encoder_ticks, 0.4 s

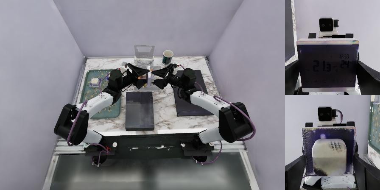R joints 22 85 47 38 -37 90, 335 -27 277, 52 86 -2, -2 -1 -100, 77. L joints -27 84 47 36 27 -91, 344 18 276, 60 -80 -3, 3 -2 100, 87. Camera -111 45 851, 49 -1 -87, -1 -100 0
2295,3012,2578,2478,1629,3074,77,1744,3009,2588,2456,2351,1016,87

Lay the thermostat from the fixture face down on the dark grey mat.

2295,3013,2580,2483,1633,3077,76,1744,3009,2588,2456,2351,1016,68
